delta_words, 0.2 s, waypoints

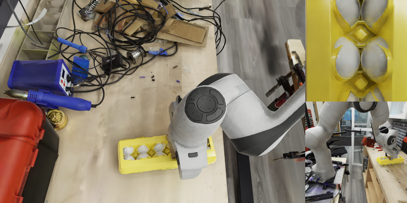R 76 630 176, -6 100 3, 12 4 -99, 70. Camera 711, 1 89 45, 100 -1 0

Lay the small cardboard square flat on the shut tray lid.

R left 2 up 3 near 3 tipleft 1 close 3
